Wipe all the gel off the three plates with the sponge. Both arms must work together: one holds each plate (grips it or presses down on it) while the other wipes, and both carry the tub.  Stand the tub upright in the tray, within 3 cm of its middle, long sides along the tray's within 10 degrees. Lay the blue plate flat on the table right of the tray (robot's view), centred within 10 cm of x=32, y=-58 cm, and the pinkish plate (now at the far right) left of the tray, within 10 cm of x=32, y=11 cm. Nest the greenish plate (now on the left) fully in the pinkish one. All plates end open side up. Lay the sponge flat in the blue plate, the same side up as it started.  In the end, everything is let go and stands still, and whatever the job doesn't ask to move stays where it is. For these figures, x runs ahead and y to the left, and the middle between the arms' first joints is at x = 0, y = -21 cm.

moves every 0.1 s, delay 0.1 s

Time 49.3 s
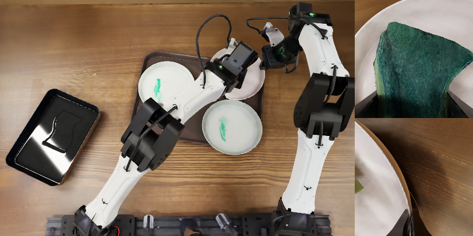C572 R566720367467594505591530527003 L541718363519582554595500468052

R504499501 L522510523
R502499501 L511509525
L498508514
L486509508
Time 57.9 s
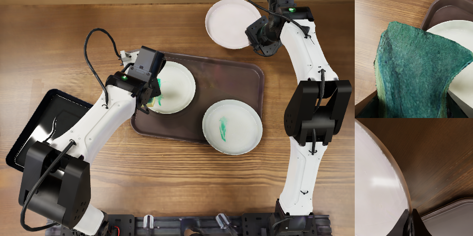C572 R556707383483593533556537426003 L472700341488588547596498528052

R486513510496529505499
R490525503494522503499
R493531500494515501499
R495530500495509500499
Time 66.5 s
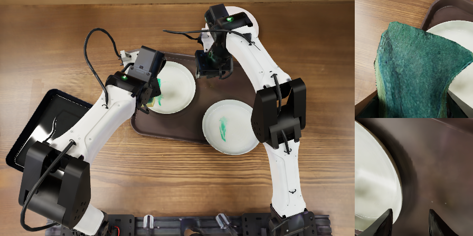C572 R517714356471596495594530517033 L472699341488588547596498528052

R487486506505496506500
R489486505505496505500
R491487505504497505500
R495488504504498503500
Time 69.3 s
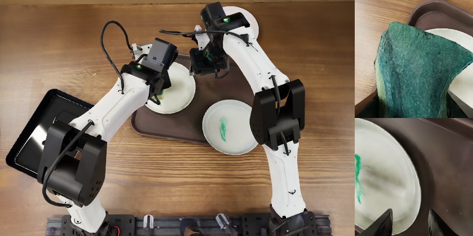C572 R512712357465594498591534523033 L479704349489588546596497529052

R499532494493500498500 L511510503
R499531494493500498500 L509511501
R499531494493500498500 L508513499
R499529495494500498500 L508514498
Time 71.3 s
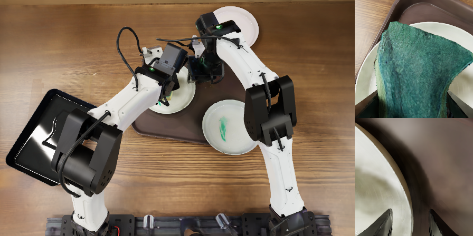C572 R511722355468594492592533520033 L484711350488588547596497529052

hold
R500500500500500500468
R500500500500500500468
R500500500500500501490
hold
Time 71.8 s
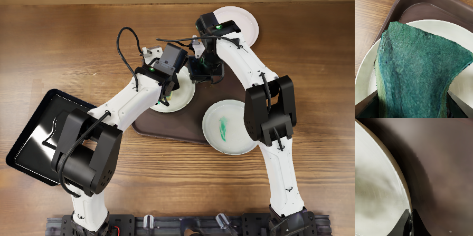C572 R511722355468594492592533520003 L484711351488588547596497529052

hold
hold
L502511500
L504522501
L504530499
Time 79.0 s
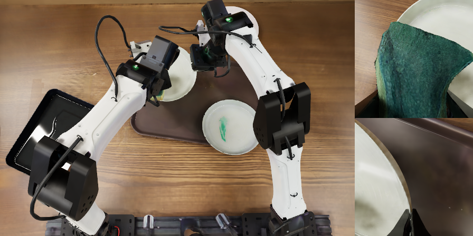C572 R512706359464593506592535516002 L479694344489588547596497528052

R528490517498529503499
R527486517499529503499
R526483518500529503499
R526481519500530503499
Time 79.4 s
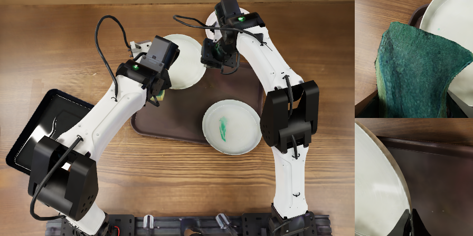C572 R521709364466593511593535490002 L479694344489588547596497528052

R527482518500530503499
R528483518500530503499
R528483519501530503499
R528484519501531503499
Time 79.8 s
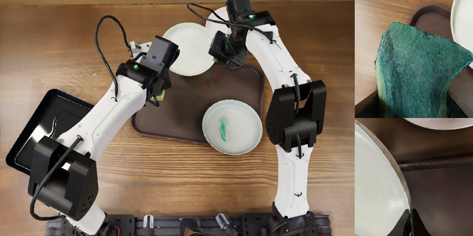C572 R528708369470594518587535465002 L479694344489588547596497528052

R528484519501531503499
R529485519500531502499
R529485520501530502499
R529484523502530502499
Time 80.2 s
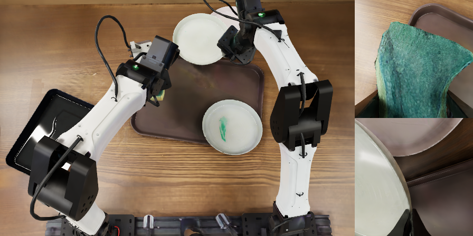C572 R536708373475594523574534441002 L479694344489588547596497528052

R530486524501531502499
R530489525501531502499
R530496523500531502499
R529505521498529502499
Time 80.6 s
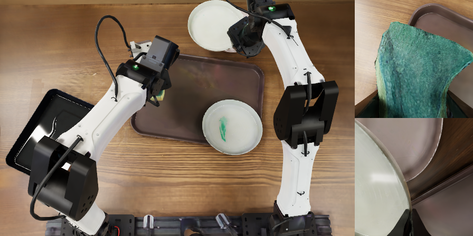C572 R543705379481594529555535424002 L479694344489588547596497528052

R526508518498526501499
R522508516499522501499
R516508511500515500499
R511506509501510500499
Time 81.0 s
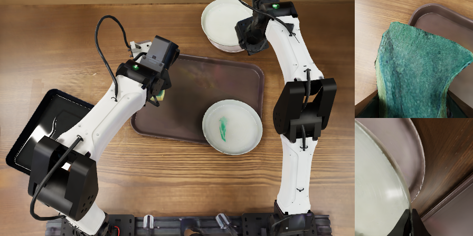C572 R549709382487595528537531412002 L479694344489588547596497528052

R508505508502507500499
R507507508502505500499
R508511504500504500499
R508515501498504499499
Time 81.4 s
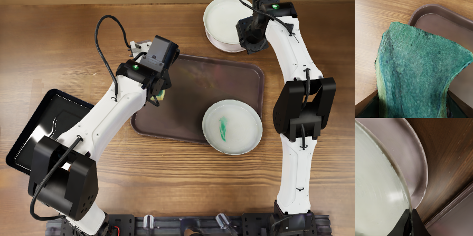C572 R550709384488594531533533412002 L479693344489588547596497528052

R508518500498504499499
R508516501498504499499
R508512501498504500499
R507509501499504500499
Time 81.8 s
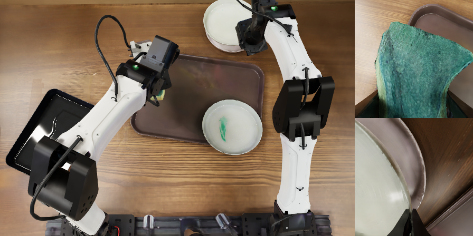C572 R550712384488595530533532411002 L479693344489588547596497528052

R507506501500504500499
R507505501500503500499
R507504501500503500499
R506502502
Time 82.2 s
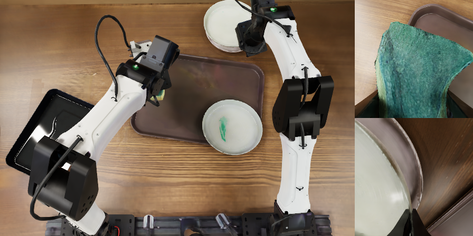C572 R550713384488595529532532411002 L479693344489588547596497528052

R504502501
R502502500
hold
hold
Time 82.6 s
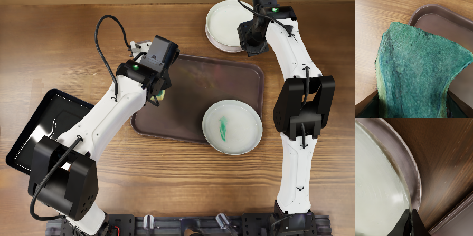C572 R552714384489595530530532410002 L479693344489588547596497528052

hold
R500505500
R500509500
R500510499
R500507499
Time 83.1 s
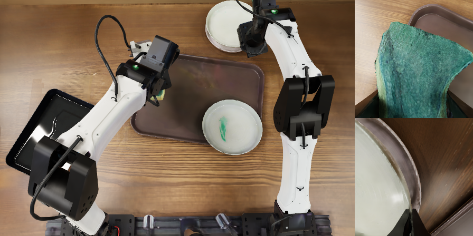C572 R552716384489595530530532410002 L479693344489588547596497528052

R500507499
R500508500
R500509499
R500510499
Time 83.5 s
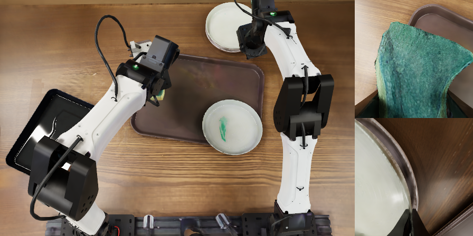C572 R552718384489595530530532410002 L479693344489588547596497528052

R500508499
R500505499
R500503499
R500503500
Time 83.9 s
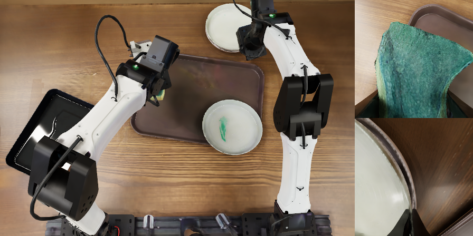C572 R552719384489595530530532410002 L479693344489588547596497528052

R500503500
R500503500
hold
hold
hold
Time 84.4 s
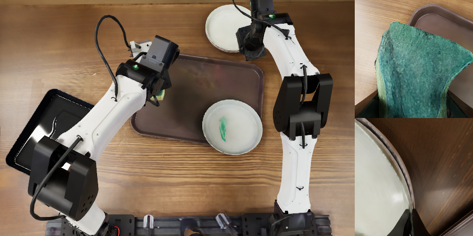C572 R552720384489595530530532410002 L479693344489588547596497528052

hold
R500500500500500500523
R500499500500500500523
R500499500500500500515
hold
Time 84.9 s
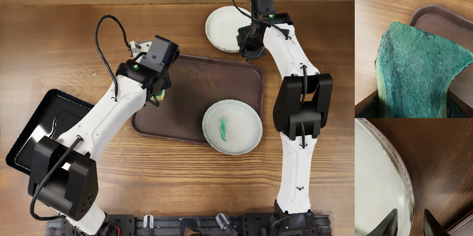C572 R552720384489595530530532410024 L479693344489588547596497528052

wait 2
R500487501502500500500
R500475502505500500500
R500460503508500500500
R500446504511500501500
R500446504511500501500
R501447493510497500500 L508501495499503500490
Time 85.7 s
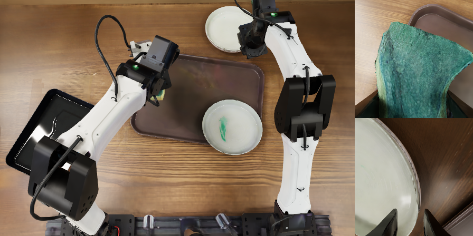C572 R552714385489593534530536411024 L479693344489588547596497528052

R503452482508495500500 L515502490498506500490
R503458479507494500500 L518503488498507500490
R503466473506490499500 L523503485498509500490
R502476464504486499500 L528505482497511500490
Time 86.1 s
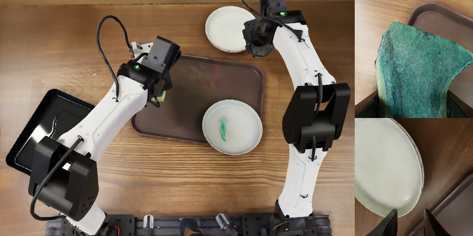C572 R553704380488591539532541415024 L480694343489588546596497527052

R501485456502483499500 L530506479497512500490
R499486468503486500500 L523506482497510500490
R499485468503485500500 L522507481496511499490
R499486464503483500500 L523508478496511499490
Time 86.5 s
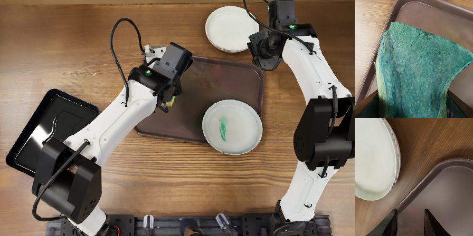C572 R556702369486592537543539419024 L487694340493588547598498519052

R500487456503481500500 L528509475495513499490
R499485469504485501500 L524509477495511499490
R498485469504485500505 L522509477495511500490
R498488464503483500505 L523510476495512500490
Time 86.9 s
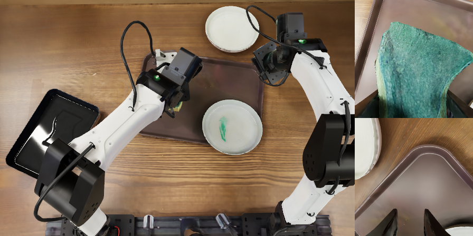C572 R557701357482592534554538425025 L493694337497589546599498512052

R499490456503482500500 L527510474495513500490
R499489468503485500500 L522510477495511500490
R498490467503484500500 L521511477495511500490
R498492461502483500500 L522512476495511500490
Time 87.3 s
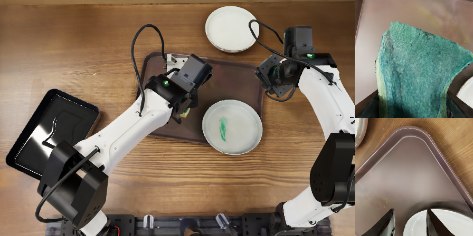C572 R559700347480593532564537433028 L499695333501589545600497503052

R500493453501482500500 L527513473494513500490
R498491466503485501500 L521513476494511500490
R497492467503484501500 L521514477494511500490
R497495461502483501500 L522515476494511501490
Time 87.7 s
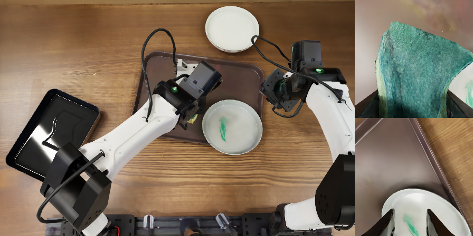C572 R561700335477593528573536441028 L505695329505590543600497496052

R499495453501482500500 L527516473494513501490
R498493467503485501500 L522515477494511501490
R497496469503485501505 L520514480494510501490
R497500467502485501505 L518512482495510501490
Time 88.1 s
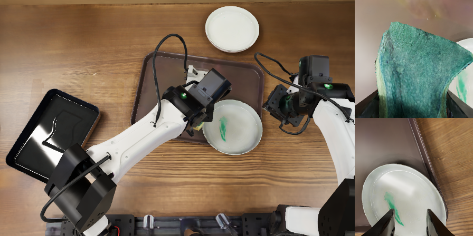C572 R562699323475594524580534451030 L511696324508591541599497488052

R497502464501485501500 L520510483495510500490
R497499471502486501500 L520508484496509499490
R496499477502489502500 L517507486496508499490
R494503485501491502500 L514506488497507500490
